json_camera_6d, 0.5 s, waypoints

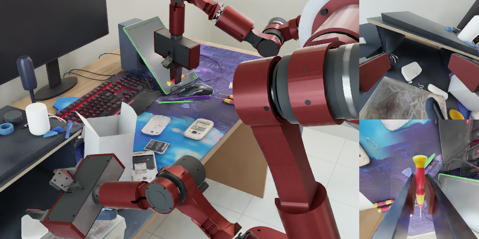R -12 -134 1404, -2 80 60, -71 -44 56, 12. L -260 146 852, -81 9 58, 36 -70 62, 92. Camera 716, 0 -85 -52
{"right": {"position": [-0.012, -0.134, 1.404], "rotation": [-0.709, 0.410, -0.574, -0.705, -0.437, 0.558], "gripper": 0.012}, "left": {"position": [-0.260, 0.146, 0.852], "rotation": [-0.458, -0.710, -0.535, 0.364, -0.699, 0.616], "gripper": 0.092}}

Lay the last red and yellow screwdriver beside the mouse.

{"right": {"position": [-0.013, -0.135, 1.406], "rotation": [-0.129, 0.595, -0.793, -0.991, -0.094, 0.091], "gripper": 0.000}, "left": {"position": [-0.261, 0.145, 0.850], "rotation": [-0.458, -0.710, -0.535, 0.365, -0.699, 0.615], "gripper": 0.092}}
